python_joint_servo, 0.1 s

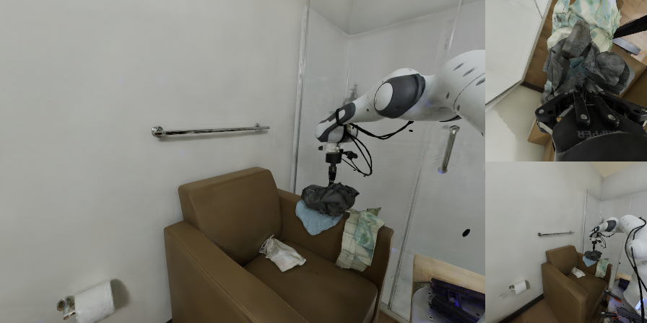R joints -53 57 5 -63 -3 113 -68, 477 -575 69, -4 9 -100, -34 94 10, 10. Camera 196 452 400, 64 -74 -21, -75 -66 0
arm.servo_j([-0.933, 0.993, 0.079, -1.094, -0.047, 1.969, -1.191])
arm.gripper.move(0.010)

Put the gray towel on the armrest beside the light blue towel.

arm.servo_j([-0.934, 0.984, 0.085, -1.100, -0.045, 1.965, -1.198])
arm.gripper.move(0.000)
